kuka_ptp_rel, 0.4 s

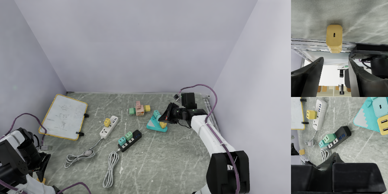R joints 7 94 74 -29 -35 28, 384 -149 194, 47 64 -61, 7 -72 -69, 0. L joints 40 99 59 -69 -12 31, 107 461 68, -37 -5 -93, 13 -99 0, 48. Camera -61 -64 864, 67 0 -74, 1 -100 1

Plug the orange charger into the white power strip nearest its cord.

L: PTP_REL {A1 0.92, A2 2.51, A3 -3.87, A4 6.41, A5 0.00, A6 0.28}
